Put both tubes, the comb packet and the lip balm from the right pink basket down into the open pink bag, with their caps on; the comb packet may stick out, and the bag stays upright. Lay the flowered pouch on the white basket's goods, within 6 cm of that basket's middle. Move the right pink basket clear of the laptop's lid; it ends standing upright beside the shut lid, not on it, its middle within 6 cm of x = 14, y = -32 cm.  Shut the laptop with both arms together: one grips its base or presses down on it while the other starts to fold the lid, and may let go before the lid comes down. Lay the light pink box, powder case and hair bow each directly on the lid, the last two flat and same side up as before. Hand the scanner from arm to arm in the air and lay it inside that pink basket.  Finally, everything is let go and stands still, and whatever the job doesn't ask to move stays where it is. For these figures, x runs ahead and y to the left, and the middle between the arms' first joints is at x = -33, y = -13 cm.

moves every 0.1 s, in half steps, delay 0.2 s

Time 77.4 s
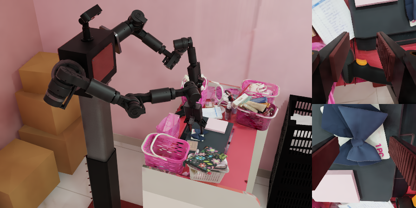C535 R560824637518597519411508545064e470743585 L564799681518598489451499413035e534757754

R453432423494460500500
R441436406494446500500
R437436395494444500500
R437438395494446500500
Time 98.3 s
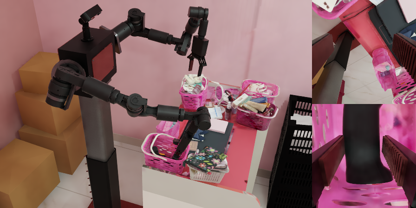C535 R523827574466594508538506592049e477728554 L557763695489599491558500418074e547730754

hold
R500498500500500500514
R501498497500500500511
R500498500500500500510
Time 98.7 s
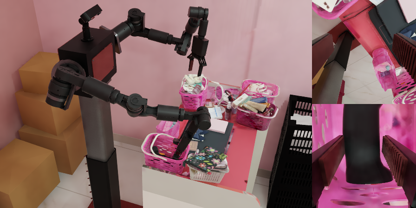C535 R523827574466594508538506592049e477728554 L557763695489599492558500418074e547729754

R500498500500500500505
R512470498
R521442494
R528412494499504496500
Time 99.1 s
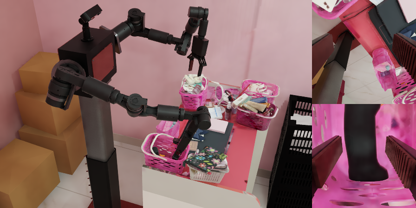C535 R523826574465593509537505593057e477725555 L557763695489599492558500418074e547729754

R528398494499506496500
R515392488495510487500e483506406
R500388494492520477500e464536358
R480386486492516471500e456532352
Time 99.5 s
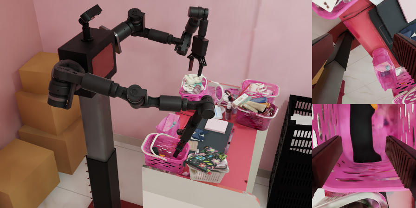C535 R529806574470595509543505590057e477718550 L557763695489599492558500418074e547729754

R476384481490516472500e462504386
R486412484493512479500
R495436491496508482500
R498466494499504490500
